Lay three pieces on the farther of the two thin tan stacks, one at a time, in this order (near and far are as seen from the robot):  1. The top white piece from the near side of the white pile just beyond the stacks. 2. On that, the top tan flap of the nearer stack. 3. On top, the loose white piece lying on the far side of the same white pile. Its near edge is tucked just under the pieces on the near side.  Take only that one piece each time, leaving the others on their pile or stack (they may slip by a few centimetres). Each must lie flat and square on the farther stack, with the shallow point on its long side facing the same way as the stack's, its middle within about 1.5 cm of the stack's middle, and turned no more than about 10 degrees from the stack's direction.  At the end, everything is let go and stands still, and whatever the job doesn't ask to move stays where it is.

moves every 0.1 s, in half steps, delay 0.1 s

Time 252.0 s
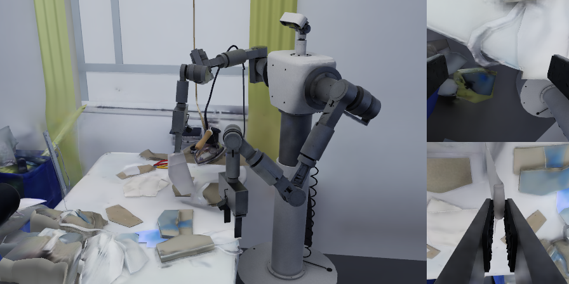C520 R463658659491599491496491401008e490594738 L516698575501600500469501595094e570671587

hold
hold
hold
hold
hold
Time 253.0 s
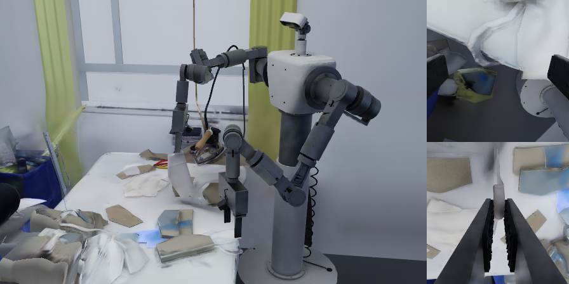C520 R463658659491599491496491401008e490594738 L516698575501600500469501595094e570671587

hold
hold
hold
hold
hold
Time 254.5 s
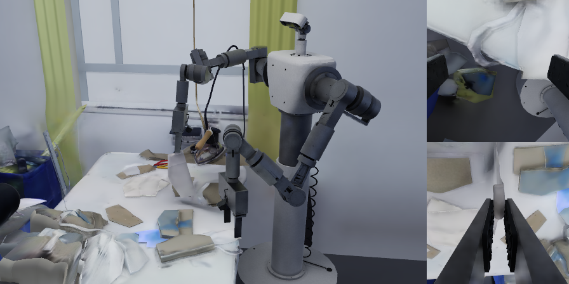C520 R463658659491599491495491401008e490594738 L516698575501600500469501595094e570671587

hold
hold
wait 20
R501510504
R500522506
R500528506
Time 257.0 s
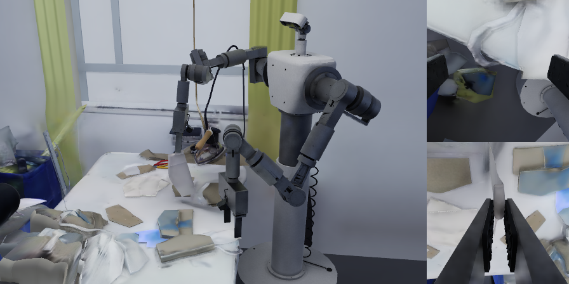C520 R463660659491599491496491401008e489596739 L516698575501600500469501595094e570671587

R500524506
R500520511
R500520517
R500520519503500499493
R500514523e482502521
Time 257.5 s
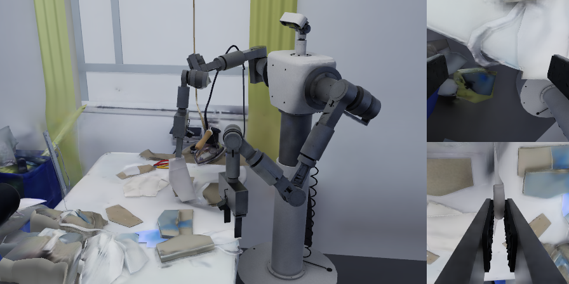C520 R463665661491599491496490401008e486600743 L516698575501600500469501595094e570671587

R503508527e477502530
R501508528501500503493
R501508528
R502508529502500501493
R502508524
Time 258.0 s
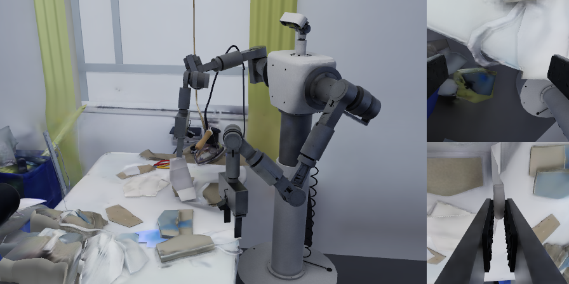C520 R464667668490599492496491400008e481603749 L516698575501600500469501595094e570671587

R503512520501500503493
R506516519502500505493
R506520519502500505493e489504517
R505520521502500505493e486502521
R505518521502500505493
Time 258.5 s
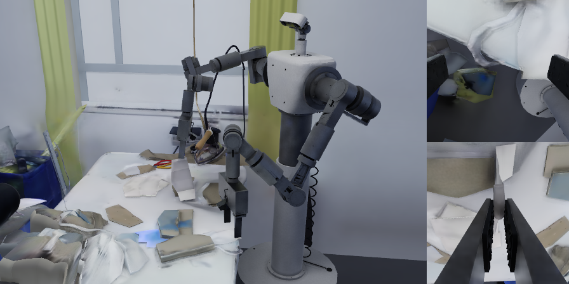C520 R465671674487599495496494400008e478606754 L516698575501600500469501595094e570671587

R508518520501500504493
R507518522501500504493
R504518518501502504493
R504518518501502504493
R508518520502500505493
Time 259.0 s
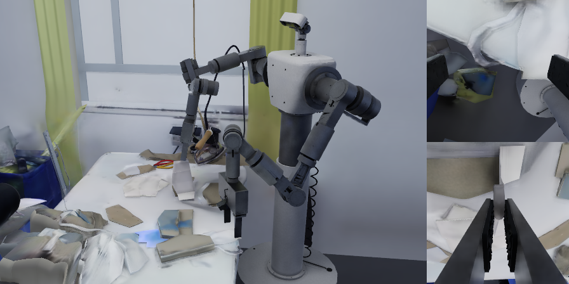C520 R467676679482598495495494400008e476609759 L516698575501600500469501595094e570671587

R507518522
R506518519501500504493
R505520521502500505493
R507520522502500505493
R506518519
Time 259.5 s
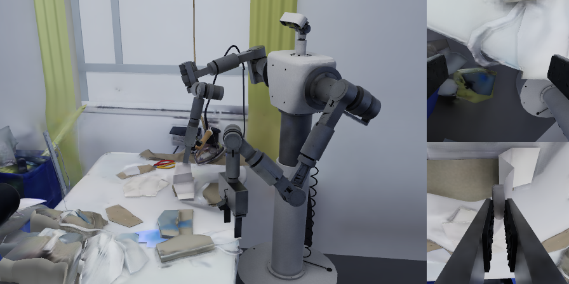C520 R469680684478597496495495400008e474612762 L516698575501600500469501595094e570671587

R506518519501500504493e493500512
R504518518e493498512
R501518520502498501493
R501518522
R501518522502500501493
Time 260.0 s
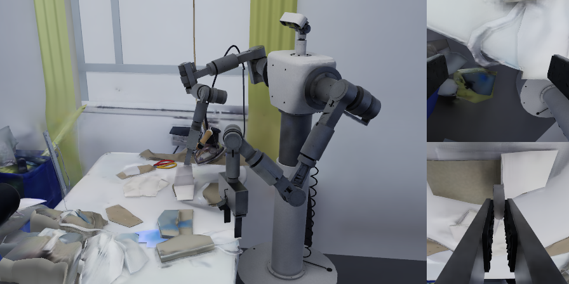C520 R470685690475597498496496400008e472614766 L516698575501600500469501595094e570671587

R501518522
R503518522
R503520522502500501493
R500516517
R500514517
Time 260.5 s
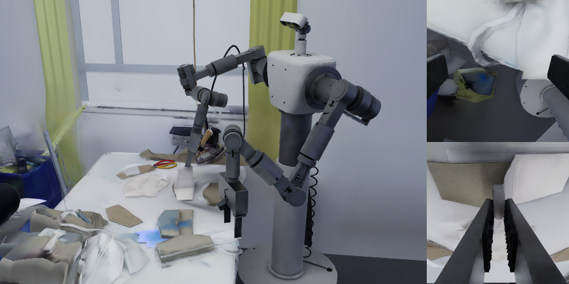C520 R470690695475597499496498400008e471617771 L516698575501600500469501595094e570671587

R501516520
R501518522
R499518521502500501493
R499520521
R501518520
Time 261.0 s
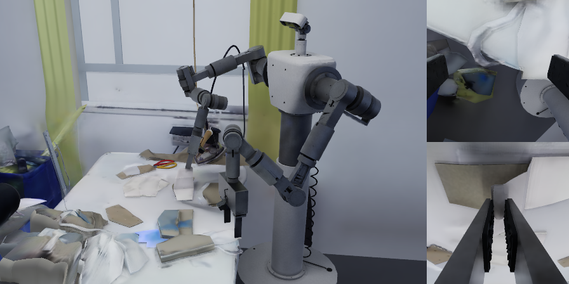C520 R470694701474597500496499400008e470619775 L516698575501600500469501595094e570671587

R501518522
R500514517e496496511
R500514517e496496511
R500516519
R501520522
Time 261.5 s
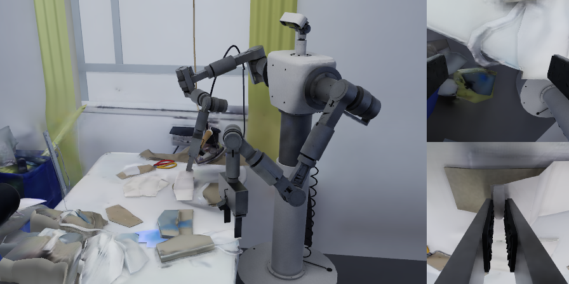C520 R471699706474597500496499400008e469621779 L516698575501600500469501595094e570671587

R501520522
R501518522
R501518522
R501518522
R500514517
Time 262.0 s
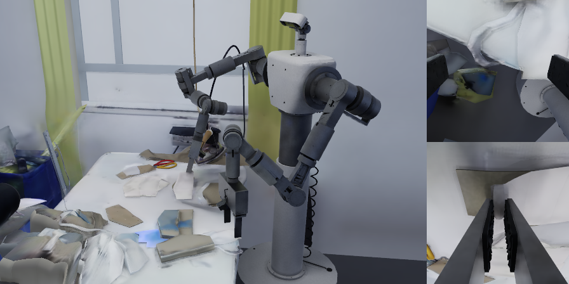C520 R471704712474597500496499400008e468624785 L516698575501600500469501595094e570671587

R500514517
R501518520
R501518522
R499518521
R500516519e498498512
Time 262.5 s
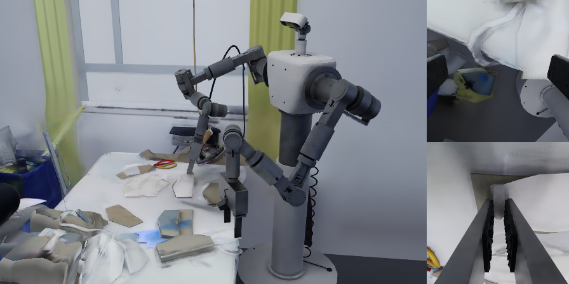C520 R471708716474597500496499400008e468625789 L516698575501600500469501595094e570671587

R500514517e497496508
R501512515
R500510513
R500510511
R500510511
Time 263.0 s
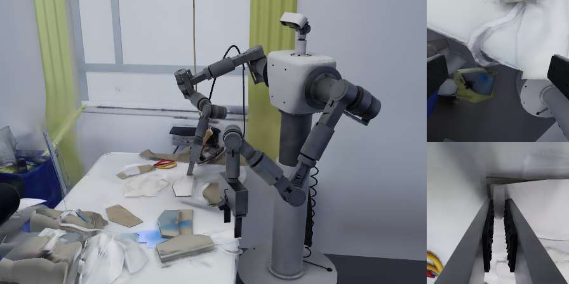C520 R471712721474597500496499400008e467626793 L516698575501600500469501595094e570671587

R500506506502500501525
R502502501502500501525
R501500498500500500511
hold
hold
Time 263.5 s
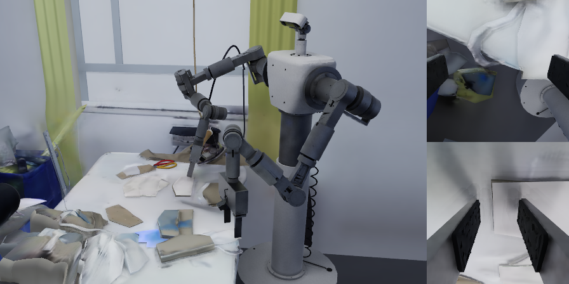C520 R471712721474597500496499400033e467626794 L516698575501600500469501595094e570671587

hold
R499488502
R500476500
R500472500
R500472500
R498482499
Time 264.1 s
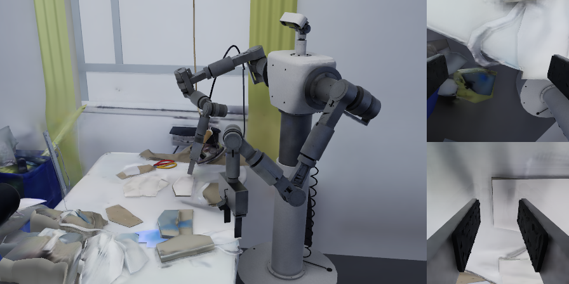C520 R472708721474597500496499400033e467624793 L516698575501600500469501595094e570671587

R498494499
Re497490497
Re497490497
hold
hold
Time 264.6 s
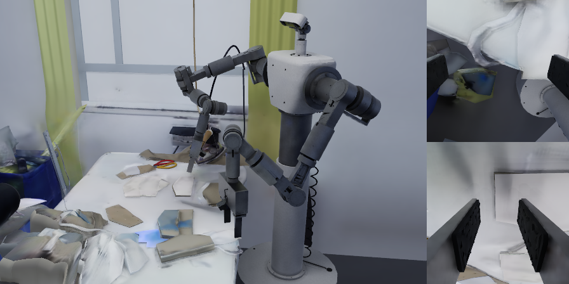C520 R471707722474597501496499400033e466621791 L516698575501600500469501595094e570671587

hold
R519494483499500497500e500492481
R566482445498496493500e506478436
R618470413500492489500e518460390
R643464409500490489500e530450370
R633468431501490492500e535452385
R588480462503494497500e527466425
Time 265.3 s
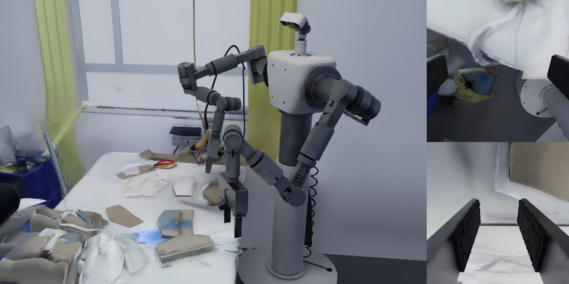C520 R496700705482598499500499400033e470615773 L516698575501600500469501595094e570671587

R535492485e513486469
R505498498
hold
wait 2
R497512503
R494522504
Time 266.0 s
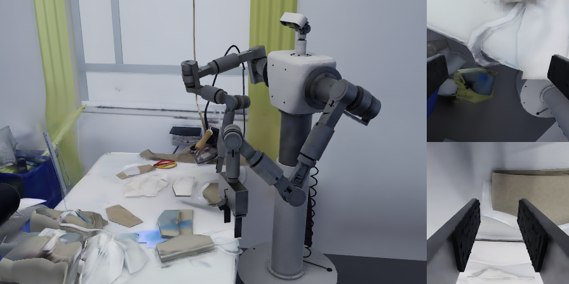C520 R505699701483598499502500400033e473611764 L516698575501600500469501595094e570671587

R492526505
R492526505501502498500
R494524504
R497524503
R497524501
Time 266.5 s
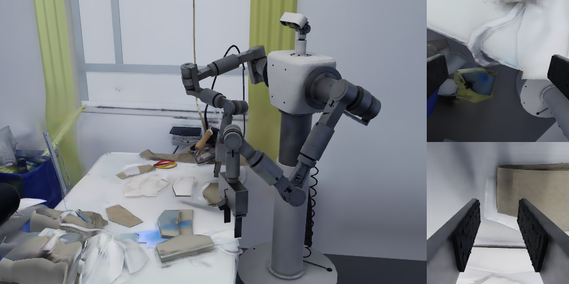C520 R503706703483599500501500400033e473615766 L516698575501600500469501595094e570671587

R500522500
R500520500
R499520502e504524508
R499518502e504524508
R502516501
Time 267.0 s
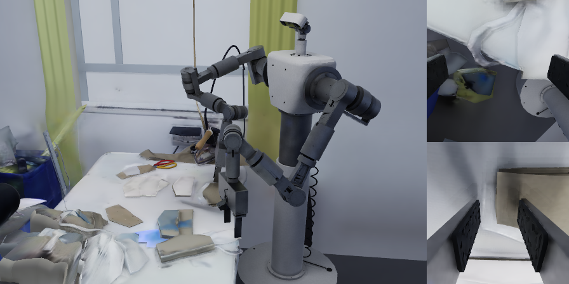C520 R503711703483599500501500400033e474619766 L516698575501600500469501595094e570671587

R500512500
R500510500
R500506500
R500502500500502500468
R500500500500500500468
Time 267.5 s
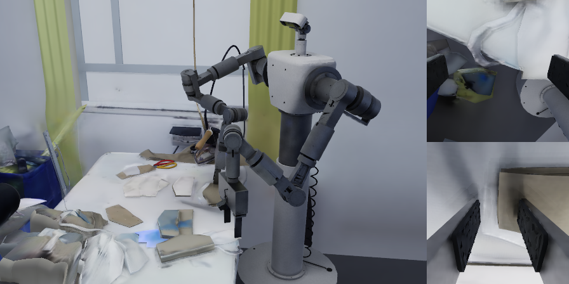C520 R502713703483599500500500400012e474621767 L516698575501600500469501595094e570671587

R500500500500500500488
R500500500500500500493
R500500500500500500493
R500500500499500502493
R500488500
R500476500
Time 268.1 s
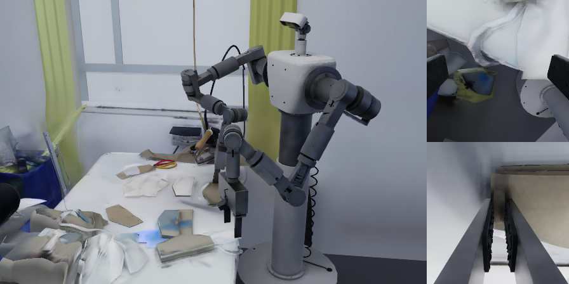C520 R502713703483599500500500400009e474621767 L516698575501600500469501595094e570671587

R500472500
R500476500e496496505
R498490499e499504504
hold
hold
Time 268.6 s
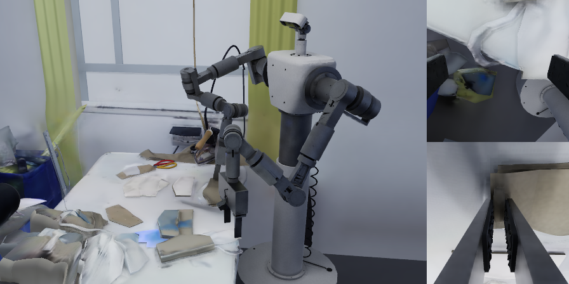C520 R502708703483598500500500400009e474619766 L516698575501600500469501595094e570671587

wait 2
R500490494
R498478487
R498476487
R497476486
R497476484
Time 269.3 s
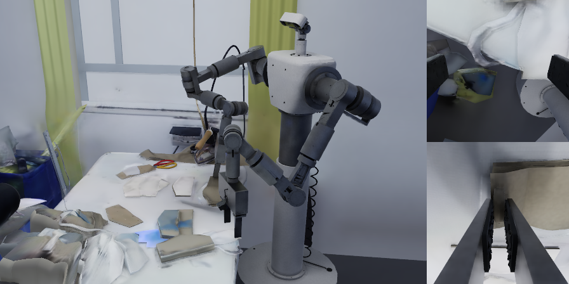C520 R502704701483599500500500400009e474617765 L516698575501600500469501595094e570671587

R497476484
R497476486
R496478488
R498478487e502498494
R499478485e503498492
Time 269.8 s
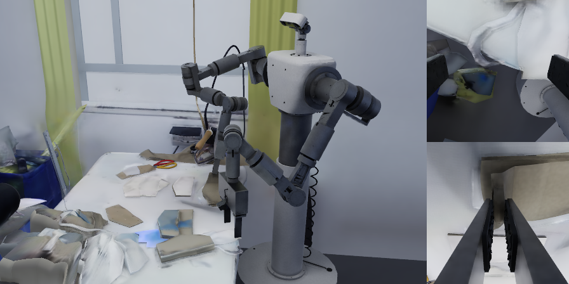C520 R501698697483598500500500400009e474613762 L516698575501600500469501595094e570671587

R497478486
R497476486
R497476486
R497476484
R497476486
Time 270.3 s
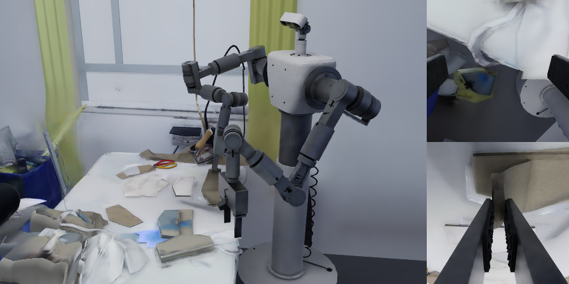C520 R500691693483599500500500400009e475610760 L516698575501600500469501595094e570671587

R498478487
R498478487
R498476487
R498476487
R498476487
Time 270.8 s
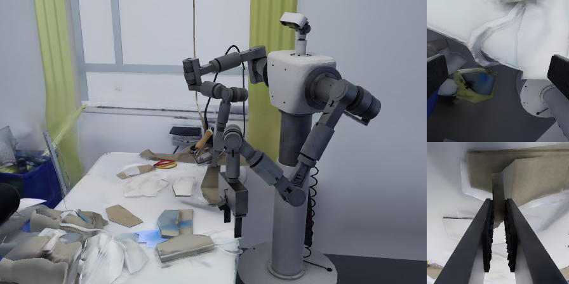C520 R500685689483599500500500400009e476607757 L516698575501600500469501595094e570671587

R497476486
R497476486e505494491
R498476487e505496491
R498478487
R498478487
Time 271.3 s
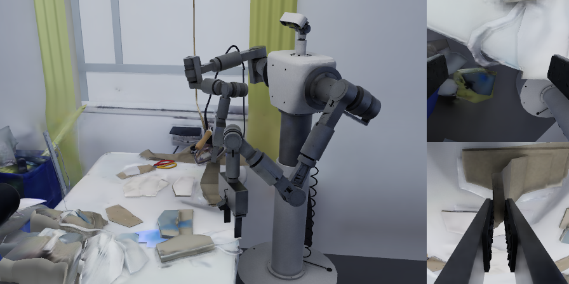C520 R499679686483599500500500400009e478604754 L516698575501600500469501595094e570671587

R498476487
R497476484
R497476484
R498476487
R498476487
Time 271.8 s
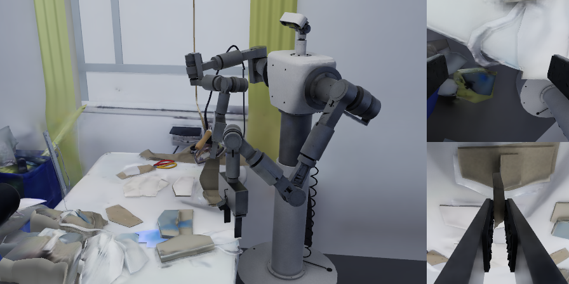C520 R498673682483599500500500400009e479600751 L516698575501600500469501595094e570671587

R497476486
R497478486
R492482487
R486484486498500499493
R481484487
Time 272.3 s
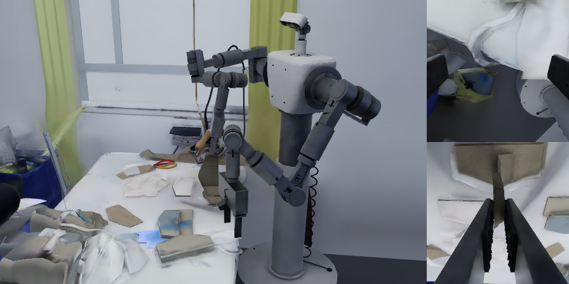C520 R497668678483599499500500400009e481596749 L516698575501600500469501595094e570671587

R482482485498502499493
R484482486
R481484487497500501493
R482484485
R487488489498502499493
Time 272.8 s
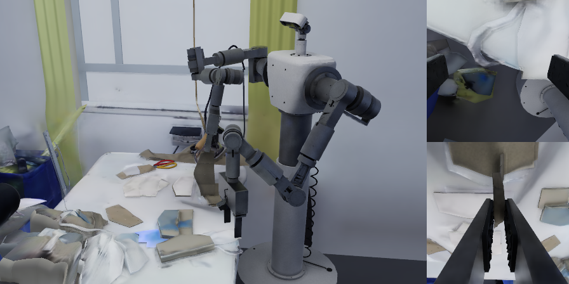C520 R492663675483599499500499400009e481594749 L516698575501600500469501595094e570671587

R484494490
R478496490497500497493
R477496487
R475498487499502497493
R474498489497502497493
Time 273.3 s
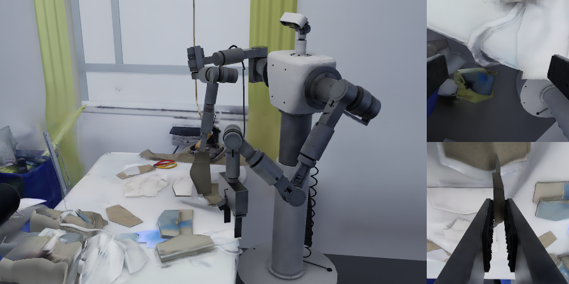C520 R487662672485599497499497400009e481593749 L516698575501600500469501595094e570671587

R476498489
R477496487499502497493
R478496490
R479502488497502497493
R478506486496502494493
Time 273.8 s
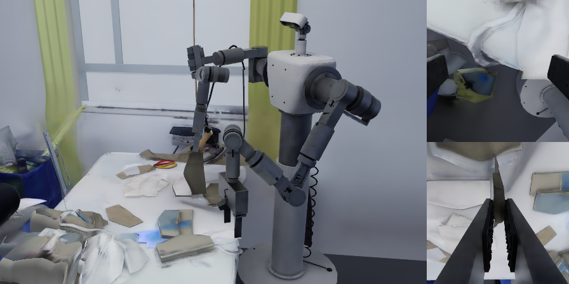C520 R480661669487599495498495400009e481592748 L516698575501600500469501595094e570671587

R477506487
R478506490498500495493
R476506489498502493493
R477506487498502495493
R479506488498502495493
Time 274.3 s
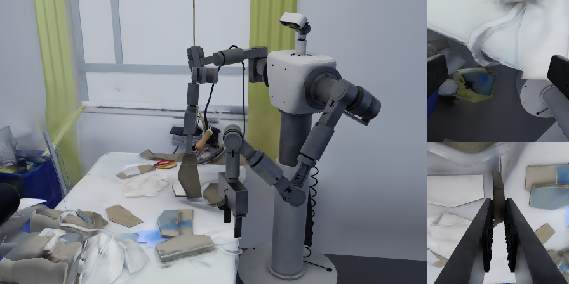C520 R473662666492599493496492400009e482593748 L516698575501600500469501595094e570671587

R481504489
R490502492
R490494492
R482488491
R481484489
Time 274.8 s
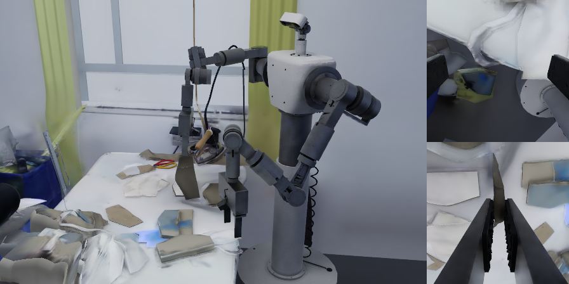C520 R468663663495600492495492400009e484592745 L516698575501600500469501595094e570671587

R481484487
R479484488
R479484488
R481484487
R486488491
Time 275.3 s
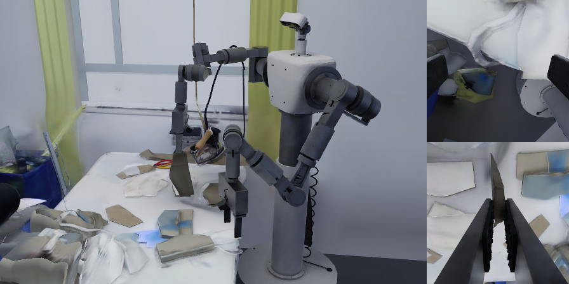C520 R463659660495600492495492400009e488588740 L516698575501600500469501595094e570671587

R495494496
hold
hold
hold
hold
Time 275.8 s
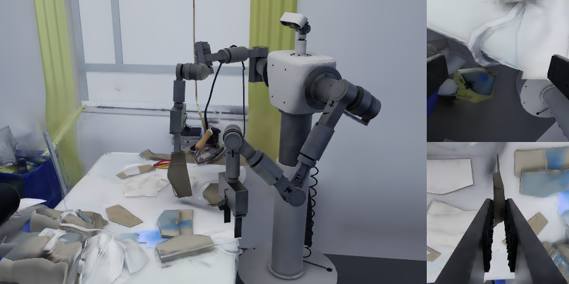C520 R462658659495600492495492400009e491587738 L516698575501600500469501595094e570671587

hold
hold
hold
hold
hold
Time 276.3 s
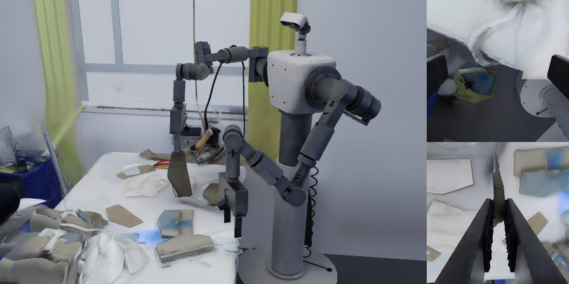C520 R462658659495600492495492400009e491587738 L516698575501600500469501595094e570671587

hold
hold
hold
hold
hold
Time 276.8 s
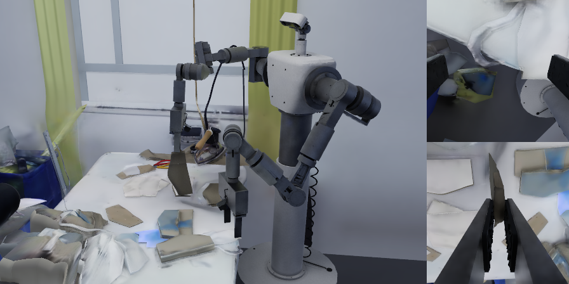C520 R462658659495600492495492400009e491587738 L516698575501600500469501595094e570671587

hold
hold
hold
hold
hold
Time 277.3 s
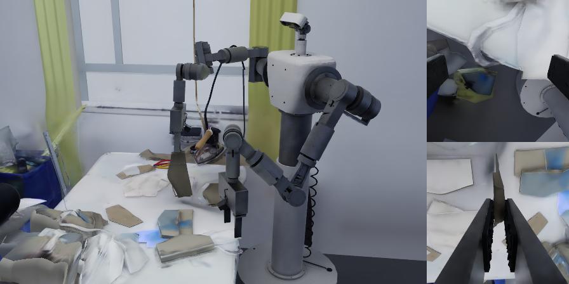C520 R462658659495600492495492400009e491587738 L516698575501600500469501595094e570671587

hold
hold
hold
hold
hold
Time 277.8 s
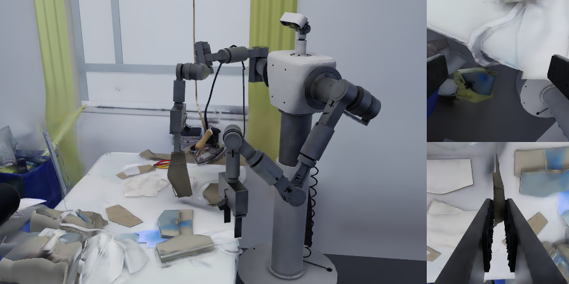C520 R462658659495600492495492400009e491587738 L516698575501600500469501595094e570671587

hold
hold
hold
hold
hold
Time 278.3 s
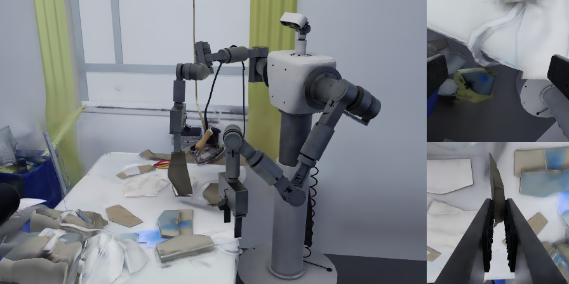C520 R462658659495600492495492400009e491587738 L516698575501600500469501595094e570671587

hold
hold
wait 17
R499512502
R501524504
R500528506
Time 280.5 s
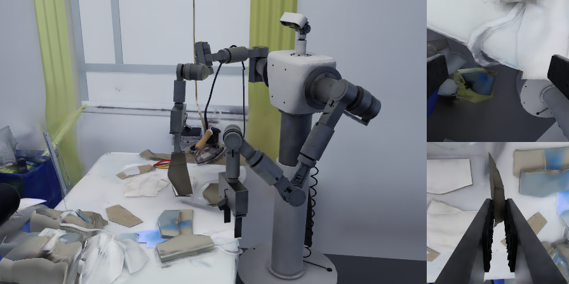C520 R463659659494599492496491400009e490588739 L516698575501600500469501595094e570671587

R500522506
R500520513
R500520519
R500520519
R501514522503500499493
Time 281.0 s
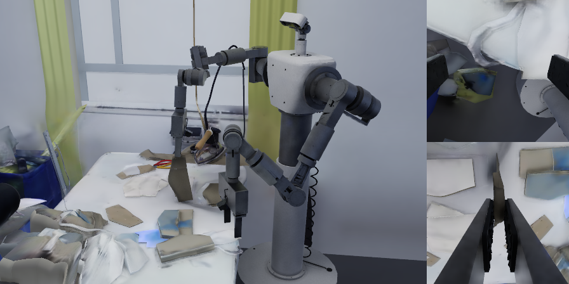C520 R462664662494599492496491400009e486592743 L516698575501600500469501595094e570671587

R501508526
R501506528
R500508530
R501508528502500501493
R500506523
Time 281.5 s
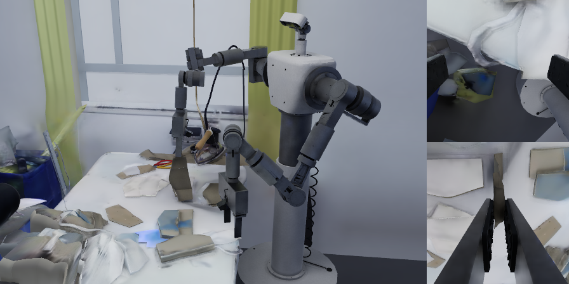C520 R463667668494600492496492400009e480595750 L516698575501600500469501595094e570671587

R503512520501500503493
R505518521502500505493
R505520521
R503518520501500503493
R503518520
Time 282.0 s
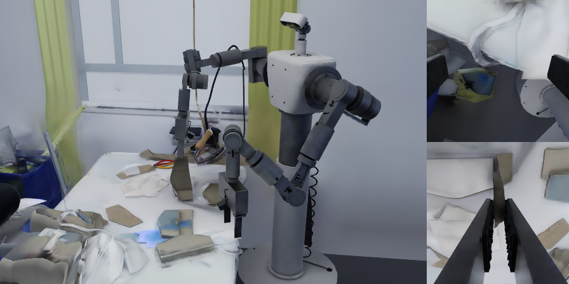C520 R464670674492599494496493400009e477597755 L516698575501600500469501595094e570671587

R505518521501500503493
R505520523502502505493
R504516518
R505516517
R503518520501500503493
